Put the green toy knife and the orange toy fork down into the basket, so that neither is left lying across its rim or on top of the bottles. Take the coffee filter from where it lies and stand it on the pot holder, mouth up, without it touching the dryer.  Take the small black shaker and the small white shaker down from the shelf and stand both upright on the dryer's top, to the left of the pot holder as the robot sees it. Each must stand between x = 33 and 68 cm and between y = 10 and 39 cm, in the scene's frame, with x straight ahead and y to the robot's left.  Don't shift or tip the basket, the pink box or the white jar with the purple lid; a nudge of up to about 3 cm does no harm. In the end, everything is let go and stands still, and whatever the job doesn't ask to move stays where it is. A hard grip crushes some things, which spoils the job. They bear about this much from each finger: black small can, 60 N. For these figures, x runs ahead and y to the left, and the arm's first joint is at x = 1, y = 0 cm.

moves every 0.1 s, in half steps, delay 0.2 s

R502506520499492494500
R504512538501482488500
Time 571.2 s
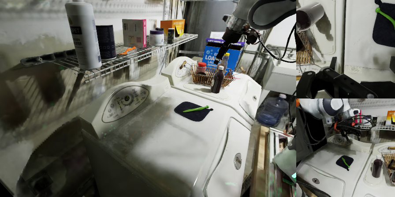C532 R594557442491595529445519419083e673472333

R508518566500470480500
R510522589499462474500
R510526606499456470500
R507528612498454468500
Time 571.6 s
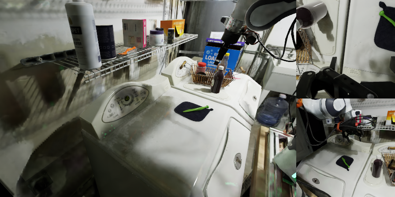C532 R595560447494596527456522413083e670471337

R507528612496452468500
R505526612496452466500
R507524610496452466500
R508524608494452466500
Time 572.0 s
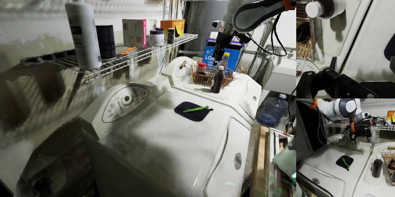C532 R597564460500597526477525406083e662470347

R510524608492452467500
R510522608490454467500
R510524608488454467500
R508524606488454467500
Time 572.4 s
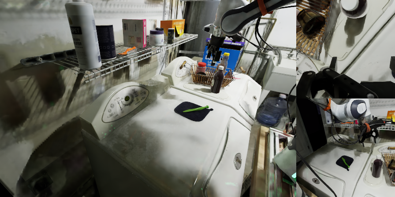C532 R599569476509596525507524403083e650472360

R506526606486454469500
R508528606484454470500
R508528606483456472500
R508530606481456474500
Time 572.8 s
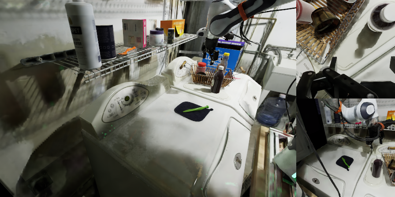C532 R601573490519595524533517407083e640477371

R508532604481458474500
R506536604481458476500
R505542598479460476500
R507548596479462478500
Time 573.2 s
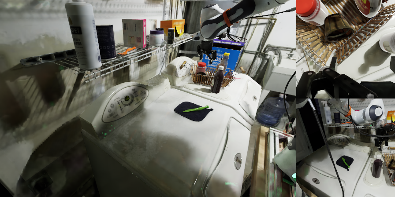C532 R603578504527594522554504416083e631485383

R510554587480466482500
R511554577482470484500
R507540558487478489500
R505536544489484493500
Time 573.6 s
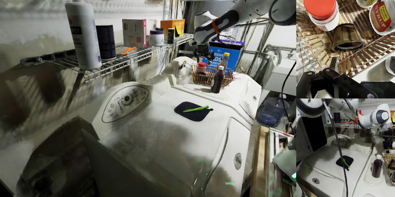C532 R606585514533592521567492426083e626493392

R504530532489488495500
R505526524492492497500
R506522521492492499500
R504516516494494499500
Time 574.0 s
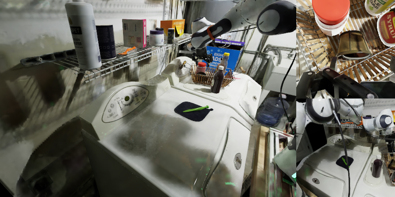C532 R608592520536591520572486432083e624501399

R503512512494496501500
R501512510
R501514508
R503516508
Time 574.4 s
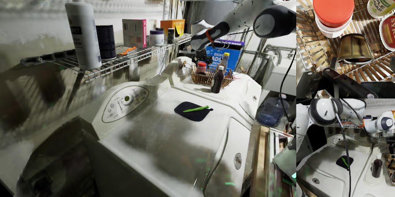C532 R609595522537591519573484434083e624503401

R503516510496496500500
R501512510
R497508510
R497504510
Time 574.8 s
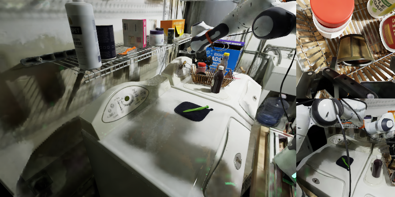C532 R610597522538591518573482434083e624504402

R497500510
R497498508
R497498508
R497500508
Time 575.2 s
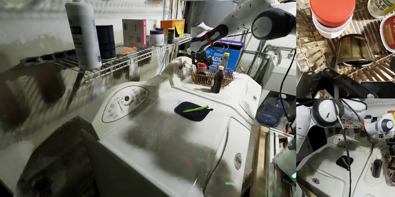C532 R610598523538591518574482435083e624505402

R496502504
R498502502
hold
hold
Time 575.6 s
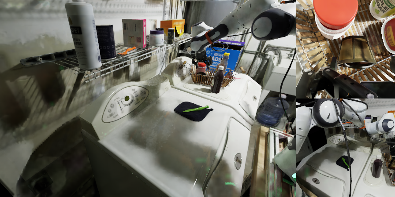C532 R610598524537591519574483436083e624505403

hold
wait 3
R508524503500500504500
R517548510503500506500
R526568515503498506500
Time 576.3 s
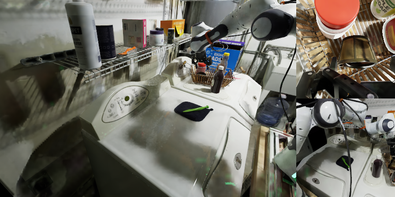C532 R610598524537591518575483436083e624506403

R526574517505498506500
R522564514502498504500
R513552509
R507540507
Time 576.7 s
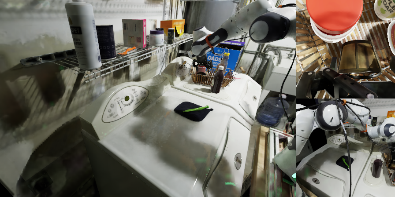C532 R613606526535592518575484435083e625509405

R505530507
R505526507504498504500
R503520508504498504500
R503518506
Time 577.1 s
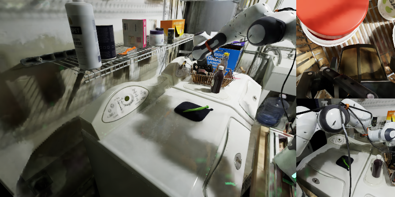C532 R615612527535592518575484435083e625511407

R503520506
R503520506
R503522506
R501518506
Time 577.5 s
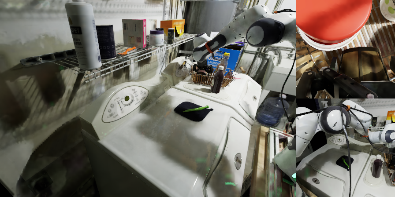C532 R616615527535592518575484435083e626513408

R498512504
R496508504
R496504504
R496504504
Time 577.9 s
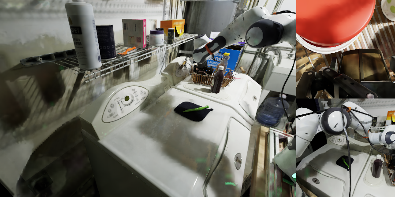C532 R617617528535592518575484435083e626513409

R496504504
R498504502
R500504498500498502460
R502502496500500500460
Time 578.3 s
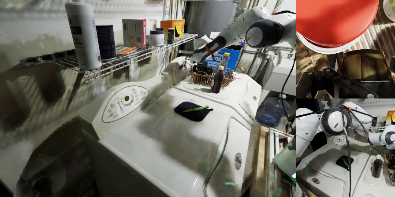C532 R617617529534592520575486436083e626514409

R502500496500500500460
R502500496500500500460
R502500496500500500460
R501500494500500500460
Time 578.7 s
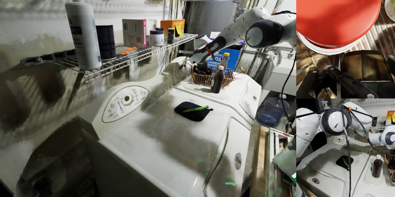C532 R617617529534592520575486436075e626514409

R501500494
R501500494
R501500494
R501500494
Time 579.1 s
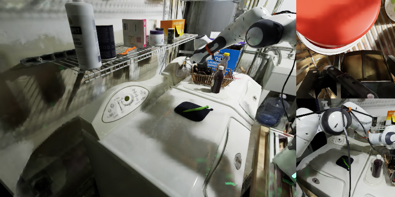C532 R617617529533592520576487436075e626513409

R501500494
R502500496
R502500496
hold
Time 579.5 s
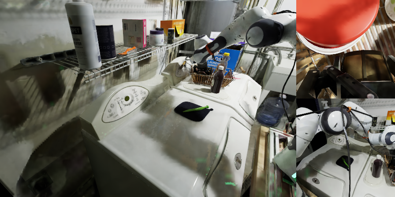C532 R617617529533592520576487436075e626513409

hold
R500484496
R498466496
R491424493496498500490
R485382490494498501490
R470352481486494504490
R455340475480490504490
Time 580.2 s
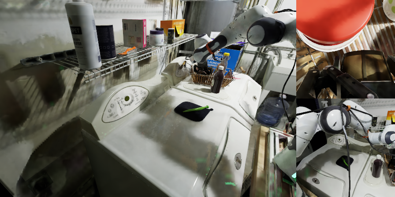C532 R616613527533592519576486436075e627510407

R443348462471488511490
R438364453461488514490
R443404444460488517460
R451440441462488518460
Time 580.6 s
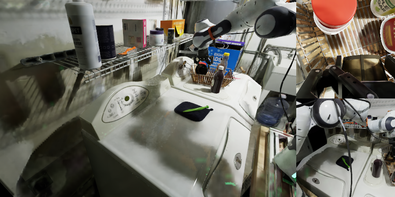C532 R608591520529595508580481443061e628504404

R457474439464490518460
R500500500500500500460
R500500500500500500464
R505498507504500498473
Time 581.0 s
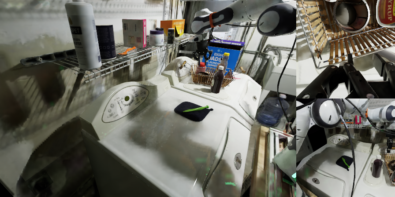C532 R602585510522597494584478450027e629503403

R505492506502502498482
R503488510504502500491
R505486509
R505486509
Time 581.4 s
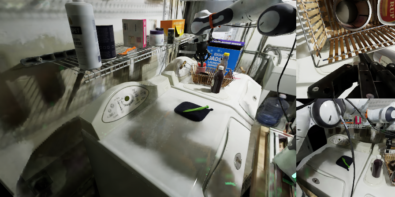C532 R602587510522597494584477450000e629503403

R505474528504496504527
R507464543505492506527
R508458568505486511524
R508458586506480515515
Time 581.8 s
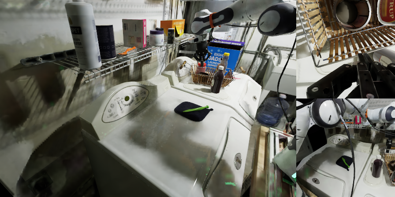C532 R602585511522597495584479451011e630504404

R506482590502480516506
R502510588500480516500
R499550577495482513500
R495574565495484509500
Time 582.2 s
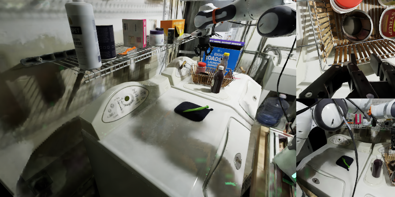C532 R604578521516599500590486458027e632508408

R491570547494488505500
R490564535494492505500
R491554527494494505500
R492544521494496505500
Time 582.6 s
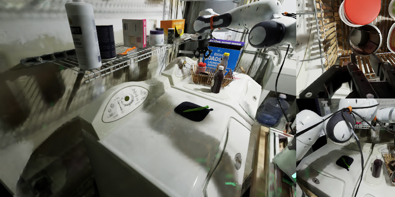C532 R605588528514599499592487464027e632519414

R496538519496496504500
R498530514496496504500e501576524
R497526510496496504500e502560518
R499522506
